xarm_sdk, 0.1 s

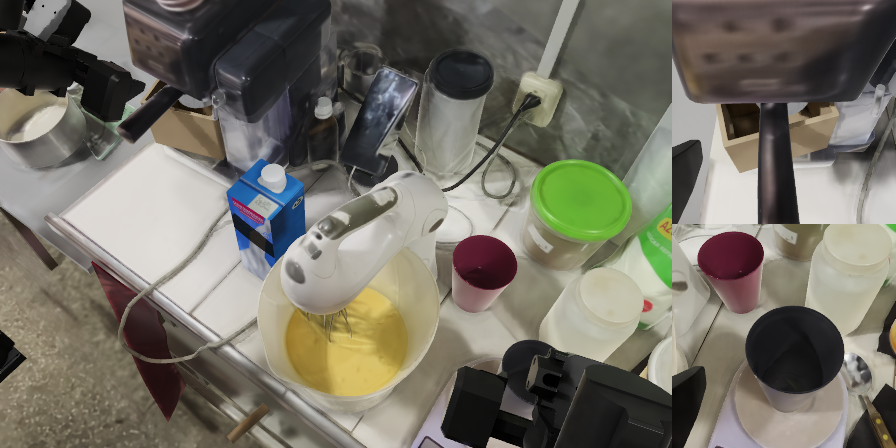R 304 -276 249, 71 20 -67, 28 -96 1, 86. L 346 365 290, 77 2 -64, 2 -100 -1, 86. Camera 47 -211 789, 46 33 -82, 59 -81 0
right.set_servo_cartesian([304.2, -275.6, 248.9, 179.6, -47.7, 16.3])
right.set_gripper_position(845)
left.set_servo_cartesian([346.1, 364.6, 289.8, -179.3, -49.9, 0.3])
left.set_gripper_position(850)

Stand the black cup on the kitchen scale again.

finish()
